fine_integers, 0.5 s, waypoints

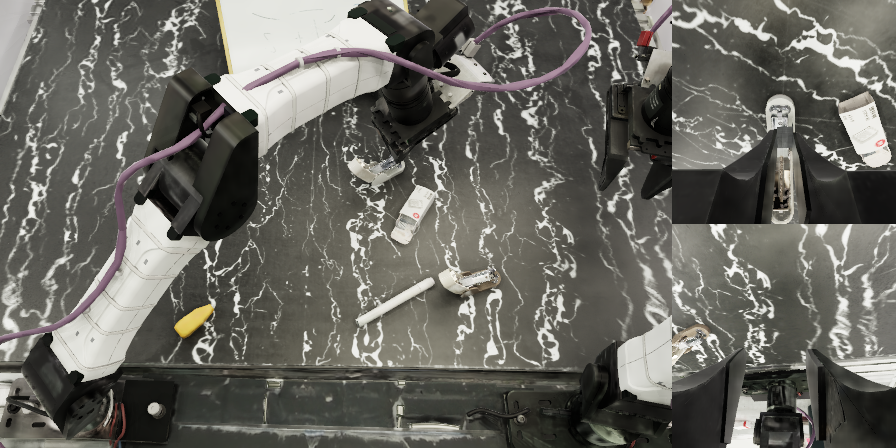R 271 -355 132, 7 0 -100, -18 -98 -1, 49. L 367 -82 53, 18 -28 -94, -85 -53 -1, 12. Camera -108 7 707, 47 0 -88, 2 -100 1
27126,-35455,13153,-31205,2768,-1070,4920,36740,-8178,5292,25773,-14394,4494,1164

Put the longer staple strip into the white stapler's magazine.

27110,-35433,13147,-31189,2742,-1064,4988,36717,-7565,5013,25785,-14542,4336,828
